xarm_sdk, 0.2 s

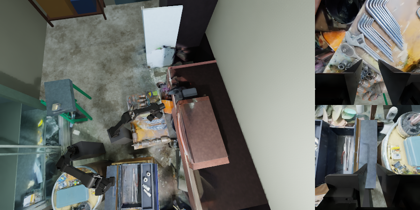R 373 39 287, 38 -16 -91, -33 -94 2, 20. L -25 631 108, 0 -1 -100, 45 -89 1, 38. Camera 292 529 1458, -28 12 -95, 41 91 0
right.set_servo_cartesian([373.2, 39.1, 286.7, 178.5, -24.1, -18.5])
right.set_gripper_position(201)
left.set_servo_cartesian([-24.7, 631.1, 108.2, 179.4, 0.3, 26.9])
left.set_gripper_position(375)

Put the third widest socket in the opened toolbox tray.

right.set_servo_cartesian([373.1, 39.1, 286.7, 178.5, -24.1, -18.5])
right.set_gripper_position(199)
left.set_servo_cartesian([-71.2, 659.5, 85.2, 178.8, 0.3, 39.9])
left.set_gripper_position(383)
